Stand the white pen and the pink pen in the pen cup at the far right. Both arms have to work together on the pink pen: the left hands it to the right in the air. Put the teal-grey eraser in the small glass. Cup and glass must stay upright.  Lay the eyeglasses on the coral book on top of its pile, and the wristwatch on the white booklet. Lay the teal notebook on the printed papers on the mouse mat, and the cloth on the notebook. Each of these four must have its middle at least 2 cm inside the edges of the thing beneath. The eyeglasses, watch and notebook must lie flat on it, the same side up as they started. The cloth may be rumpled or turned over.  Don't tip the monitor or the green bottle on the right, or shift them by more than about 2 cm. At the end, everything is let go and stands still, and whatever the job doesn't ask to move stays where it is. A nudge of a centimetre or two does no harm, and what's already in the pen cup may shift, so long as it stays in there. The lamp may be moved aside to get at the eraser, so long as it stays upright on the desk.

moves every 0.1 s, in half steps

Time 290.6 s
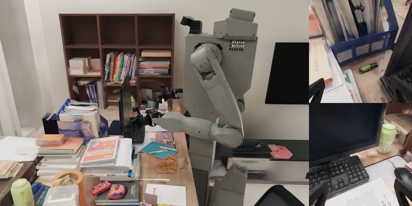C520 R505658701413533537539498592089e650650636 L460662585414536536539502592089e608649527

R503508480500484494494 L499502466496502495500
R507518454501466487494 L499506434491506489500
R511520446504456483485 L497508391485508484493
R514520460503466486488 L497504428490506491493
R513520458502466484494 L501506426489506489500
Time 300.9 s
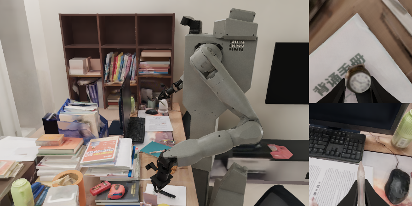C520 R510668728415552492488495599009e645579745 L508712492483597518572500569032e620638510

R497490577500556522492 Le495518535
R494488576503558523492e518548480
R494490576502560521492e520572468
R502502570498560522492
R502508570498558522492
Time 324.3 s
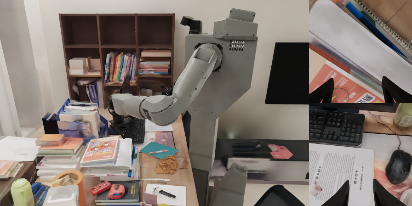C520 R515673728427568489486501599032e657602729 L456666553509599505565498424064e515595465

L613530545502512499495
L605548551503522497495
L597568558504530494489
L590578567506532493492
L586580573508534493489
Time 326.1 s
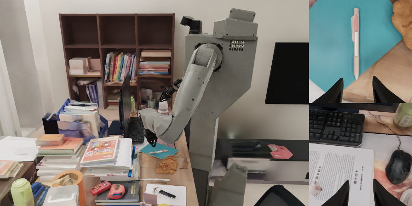C520 R515673728427568489486501599032e657602729 L501698580522597506523501403039e524620477

hold
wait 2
R498482468494498507500 L508520503
R494462436488498513500 L516540508
R495446396478498520500 L523556508
R497440380475498523500 L534564510499498496500
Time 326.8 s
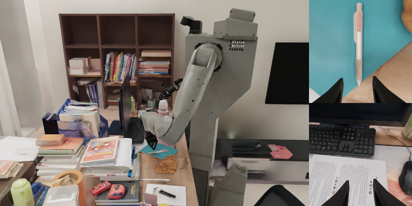C520 R513664715421558483484508598032e661605724 L502705581520598506524501403039e525622479

R499438373474498526505 L524552506
R497436374474498526505e533552433 L511534506
R494432377474498526505e527558429 L503522503
R493428376472498526500 L502518499
R493438391475498523500 L503514501500500500492
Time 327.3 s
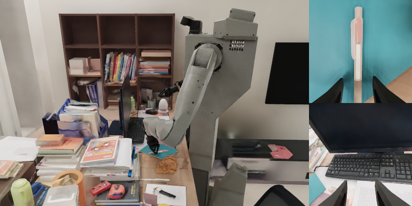C520 R511647683411534470478526594038e668616710 L504712582521598506525500403037e527626481

R494444410480498519500 L503510501500500500492
R495460439486500514500 L503506503500500500485
R494470459492500512500e502526467 L503504501500500500485
R496484480496500506500 L504504499499500498485
R498494494 L504504494499500498488
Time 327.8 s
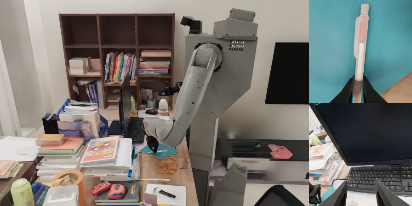C520 R511640672408522467475533591038e669622702 L503713583520598507525502403012e527626482

L504504494497500499491
L504504494497500499493
L505470496499500498495
L504436499499498498495
L497414540513486488491
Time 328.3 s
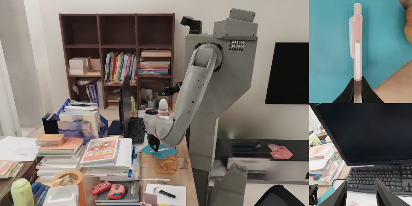C520 R511640671408522467475533591038e669623701 L506709581522597504524499403009e527625480

L489408586526476479491
L484416616534468473491
L490426625535464469491
L495432627535464464491
L494434625535464464491e525558561
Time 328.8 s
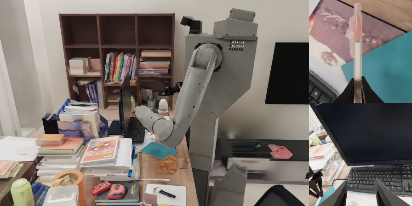C520 R511640671408522467475532591038e669622702 L503688607541583537552513415009e525631488

L497432626536462466491e534562564
L500432627537462463491
L503432626537464463491
L499432626535464464491
L497430622535464464491
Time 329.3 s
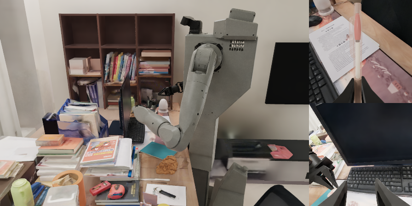C520 R511640671408522467475532591038e669622702 L501671637544552573580514442009e534645504

L499454578521478478491
L501458571520480479491
L493468548516484485491
L495460562520480481491
L496454575521478478491
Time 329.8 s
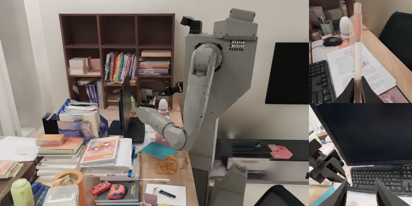C520 R511640671408522467475532591038e669622702 L500661654536530588591507460009e543653518

L497458568520480479491
L501466551516486485491
L496482523508492493491
L493494505
L493496499
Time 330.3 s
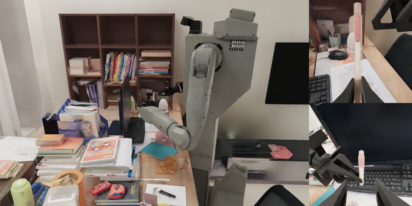C520 R511640671408522467475532591038e669622702 L500655665530517594595500470009e550656527

L493494499
L494496500
L496496500
L496496500
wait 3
R474500493
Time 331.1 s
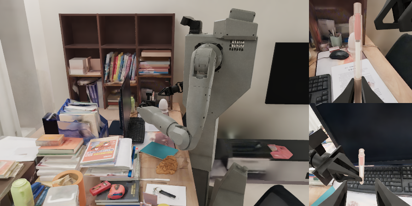C520 R510640671408522467475533591038e668623702 L499655664529517594596500471009e550656527

R449500486
R445494492501502502496
R452490500
R467498498
R474508493
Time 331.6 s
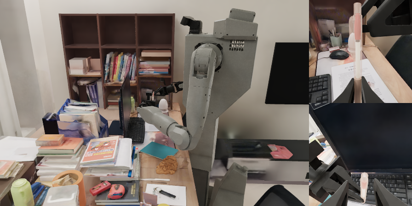C520 R500639668408521466474532591034e658631702 L499655664529517594596500471009e550656527

R483504496500502500492
R491502499500502500492
R494500502500502500485
R496502501500500500485
R498502501500500500487
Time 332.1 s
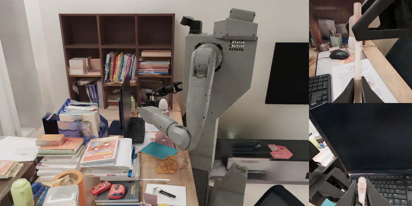C520 R498640668408521467475532591013e656632701 L499655664529517594596500471009e550656527

R500502500500500500491
R501502497500500500493
R501502497500500500493
R501500497500500500495
R501500497500500500495 L500498500500500500529
L500498500500500500529
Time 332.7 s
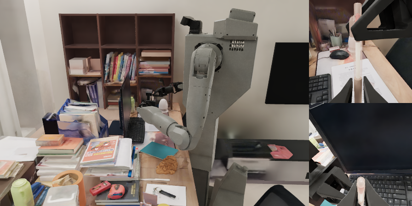C520 R498640668408521467475532591009e656632701 L499655664529517594596500471023e550656527

L500498500500500500523
L500500500500500500505
L492494469
L481490437
R519496527 L478500414496510512500
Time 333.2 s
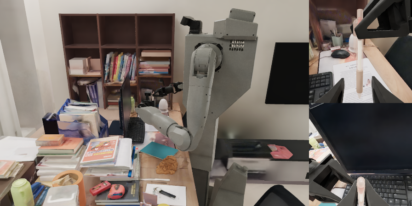C520 R499640668408521467475532591009e657632701 L497653657530516594595500470036e548655522

R541492553 L486514411494518524500
R538512588505512496492 L495524422493530537500
R527534604508520493492 L500532431491536547500
R513542613507526495492 L496532437490538549500
R508544622507528497492e516506476 L498532436492540549500
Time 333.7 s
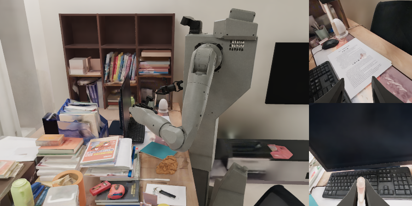C520 R504642689405524479486528595009e665625703 L497659640544533583581525447036e538648508

R506542623509530496492e508516471 L501534437492540549500
R506540621507534497492 L499534438491540547500
R506540621509536496492 L501532437491540547500
R505538625511540496492 L499530438492540549500
R503536626514544497492 L502532435492540549500
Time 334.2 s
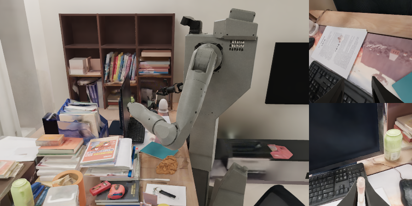C520 R506654724405528515521518596009e664630696 L498669623550562560536548420036e528639498

R501528625516548498492 L503534432493540546500
R500530623516550498492 L503538423492538544500
R500530623516552498492e440560457 L505544416491536542500
R498528607512546497492e437556461 L509552404490536541500
R497522590508540499492 L514560395492536538500
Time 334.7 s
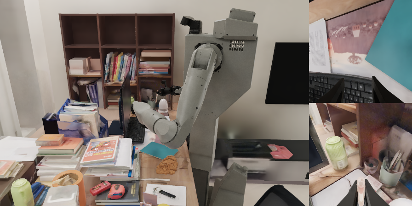C520 R507662754423526558561504580009e653641688 L498679604537583541488548413036e528630486

R496514564508526499492 L516564386491534536500
R495508547506518500492 L518566379490532534500e523426413
R499504524504510500492 L516558390490528530500e508418419
R499500507 L509550395490528530500e499416427
L505538416492522523500
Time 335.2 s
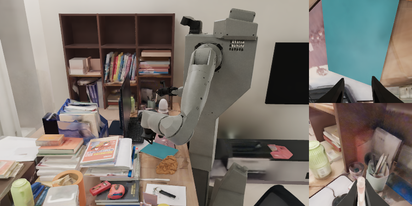C520 R507663763430524567569500572009e646645687 L499693580519594530455535418036e533616469

L507526441493514514500
L510512477498506505500e487470484
L508504493e484480493
L494496496
L484492498
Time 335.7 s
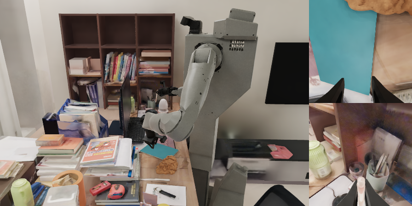C520 R507663763430524567569500572009e646645687 L502696575518595527450533420036e532610465

L494498500
hold
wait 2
R502502536501510502492
R505502571503522503492
R501500605504532505492
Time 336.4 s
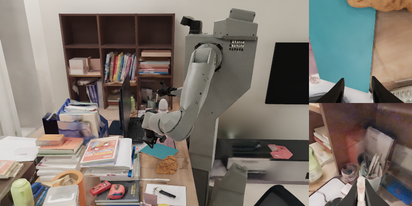C520 R508665771437523574576499565009e642646687 L501696575517595527450532420036e532610465

R496492623507534508492
R480494601504526505492
R466496572501516502492
R466506548496510501492
R472518537493508499492e441510502
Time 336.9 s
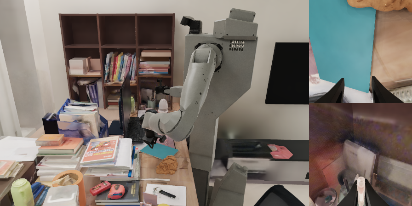C520 R503664790449519584586501552009e626650691 L501696575517595527450532420036e532610465

R483538528488508496492e450510494
R490550517486508497492
R495554515487506499492
R495552515489504500492
R494552513489504500492
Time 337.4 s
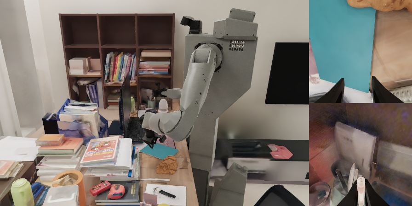C520 R502678796455530584589503546009e616651690 L501696575517595527450532420036e532610465

R494550513490504502492
R493538509492502501492
R497530508494502500492
R498516505
R498504501
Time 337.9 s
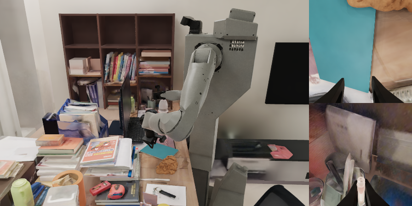C520 R501686798457534584590505544009e612652689 L501696575517595527450532420036e532610465

hold
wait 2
R500500500498500501516
R498498501498500501516
R498498501500500500513
hold
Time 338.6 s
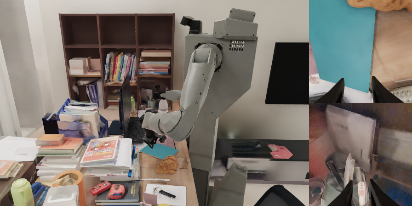C520 R501686797457534583590506544023e612652689 L501696575517595527450532420036e532610465

hold
hold
R510484483
R520468464
R529456432502490499500
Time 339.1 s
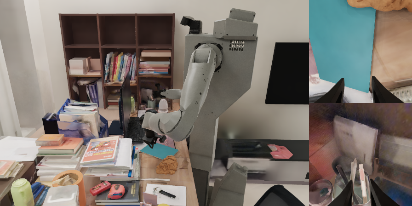C520 R501679793455532583589507546023e616652688 L501696575517595527450532420036e532610465

R537466414500480496500
R532486440500486494500
R528490441501478493500
R515486453502478495500
R517474431506468493500
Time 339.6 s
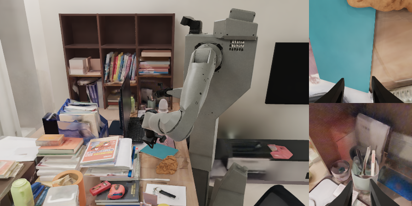C520 R506673776441533574579504561023e634650685 L501696575517595527450532420036e532610465

R522492443503476492500
R522504416502468488500e575474500
R517510387502460484500e581466502
R514512363501454482506
R518526363500454478506
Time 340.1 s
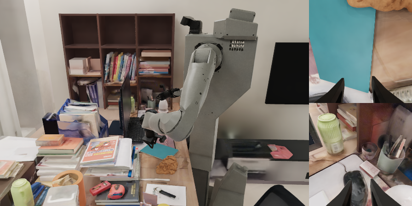C520 R508674749424540551554496584026e652642687 L501696575517595527450532420036e532610465

R517524372500454478507
R516520373500454478500
R514516369501454480505
R512516370501454482500e529462534
R513518372501454482505e516468534
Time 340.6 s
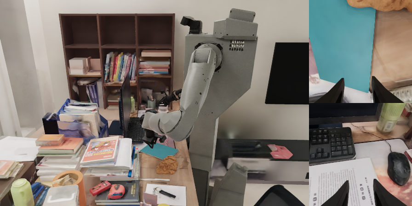C520 R511678719417552520518491598033e662632695 L501696575517595527450532420036e532610465

R513518372501456480500
R512518374503454481505
R509512389508452484500
R504506403513448484500
R500502414516446487500
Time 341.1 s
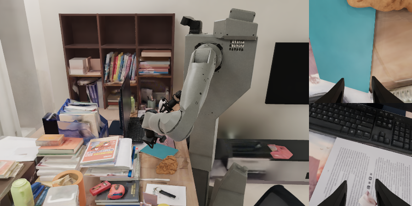C520 R515685682428567484469489594038e659625708 L501696575517595527450532420036e532610465

R496500431520446490500
R494496468515468494500
R494496474516470496500
R497500477514474497500
R504506451513460490500
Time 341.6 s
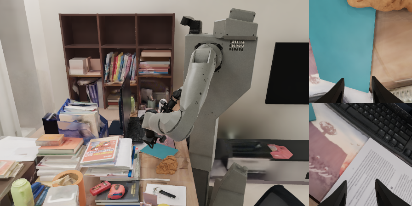C520 R516687669440575470439482577038e648622720 L501696575517595527450532420036e532610465

R494500448521450494500
R499504427524436490500
R495502422529430491500e402514529
R497506413532422494500e392520522
R497508406533420495500e387526513
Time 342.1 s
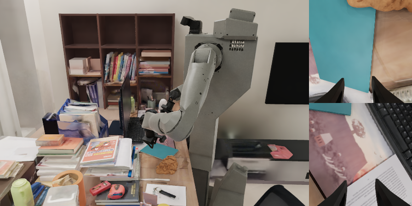C520 R518689655459583462414478545038e635623725 L501696575517595527450532420036e532610465

R493504425527434498500e402522509
R494504416530430501500e398526503
R494506410533424506500e391528497
R492506400532418511500e385532488
R492508393532416515500e384534480
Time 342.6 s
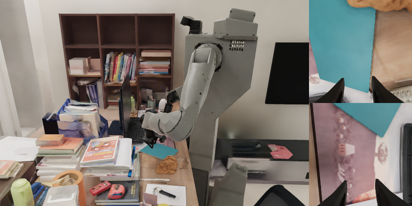C520 R520691638477590462404473497038e618628724 L501696575517595527450532420036e532610465

R489508392532416520500e386534473
R490506394531418522500e390534467
R489502397527424524500e396532462
R485500405520432522500
R486500424515446516500
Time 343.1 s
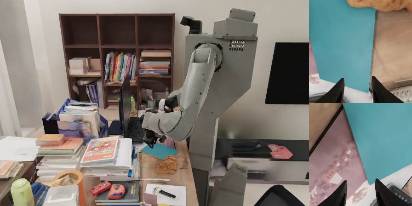C520 R521694613484594470432467434038e596635717 L501696575517595527450532420036e532610465

R489502440514458514500
R492502458511470511500
R496502469507478506500
R495502487503490503500
R496502500
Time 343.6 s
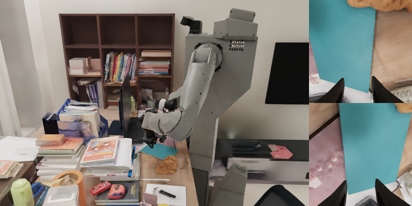C520 R520694605484595473449468420038e586637712 L501696575517595527450532420036e532610465

R500504504
R500504504
R500502504
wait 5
R498524501 L500522500
R495548504 L497546503
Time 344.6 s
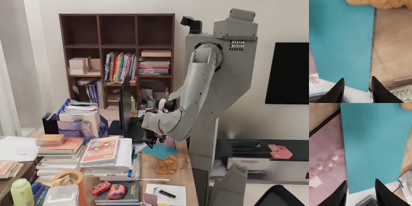C520 R519697606483595474449469420038e586637712 L500697575516595527449531420036e531610466

R496564506 L500560506e487520520
R501566502 L503564507e479516522
R503552497 L490546506
R502538495 L473530507
R501526493 L485524506
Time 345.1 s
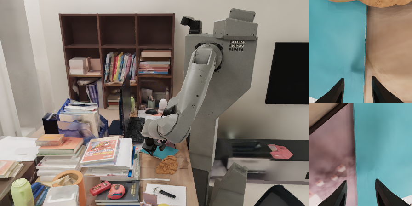C520 R518710608483595475449470420038e588638710 L500710576516595527449532420036e530614469

R501520493 L500520504e477496507
R503516492 L501516504e470488506
R501512493 L492508501
R501508493 L480502499
R501506493 L492504501
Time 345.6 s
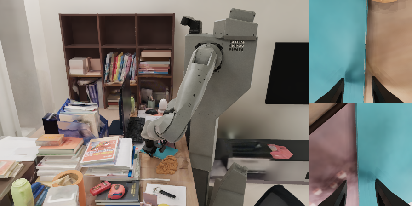C520 R518713608483595475449470420038e588639709 L500713577517595527449532420036e527614471

R503506492 L501506502e482492503
R503506492 L500508500e477488503
R504508494 L498508501
R504510494 L496510500
R503510492 L498508501
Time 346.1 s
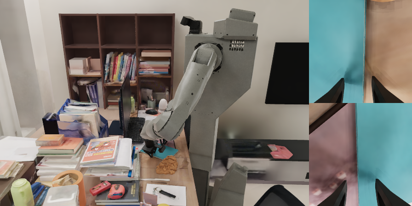C520 R518713608483595474449469420038e588639709 L500714577517595527449532420036e524612471

R503510492 L497508499
R503510492 L498510501
R504510494 L498510501
R504510494 L497508499
R503510492 L497508499
R503510492 L497510499
R504510494 L498508501
R504510494 L497508499
R504510494 L497508499
R503510492 L498510501
R504510494 L497510499
R504510494 L497508499
R501500497 L500498500
R501492502 L500488500
R499494498 L503490503
R497498493 L503496503
R494500485 L506500510e483494505
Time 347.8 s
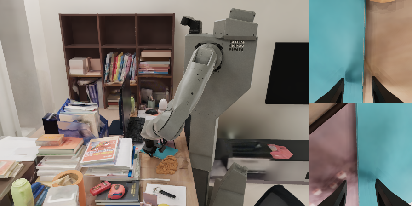C520 R518713608483595474449469420039e588639709 L500713576516595527449531420036e524612471

R492500480 L510502513e481496507
R488500475 L505498517
R487500473 L507498517
R488500475 L506500515
R491500478 L507500512
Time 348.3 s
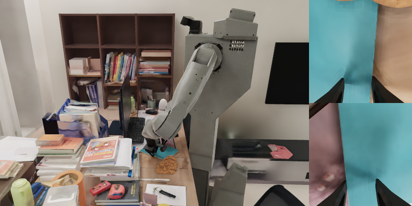C520 R516713605484596475449471419039e585640706 L502714578516595526449531420036e521612472

R494494485 L504494509e484492504
R495488487 L504488509e481488501
R497474486 L499472507
R498460486 L503458507
R497446488 L504448509
